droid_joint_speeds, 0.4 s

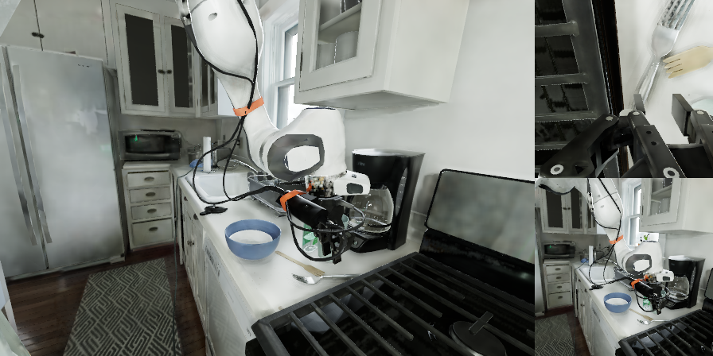R joints -14 25 -16 -126 15 163 -5, 522 -310 73, 17 -13 -98, 58 82 0, 32. Camera 16 -403 365, 85 47 -21, 49 -87 4

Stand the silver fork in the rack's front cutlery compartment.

[-0.04, 0.08, 0.04, 0.04, 0.02, 0.04, -0.02, 0.63]
